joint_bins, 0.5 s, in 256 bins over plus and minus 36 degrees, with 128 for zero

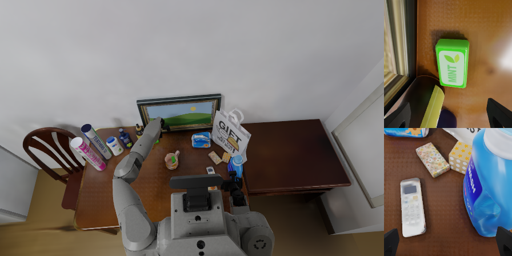R joints 38 -4 -3 137 -6 -47 0, 359 -239 177, 78 1 -63, 0 -100 -2, 89. L joints 60 26 -71 -48 -30 38 71, 778 257 116, 15 27 -95, -96 -20 -21, 70. Camera -86 16 1476, 55 -3 -83, -8 -100 -2

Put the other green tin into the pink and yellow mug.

128 128 128 128 128 128 128 253 125 119 131 150 130 116 116 202
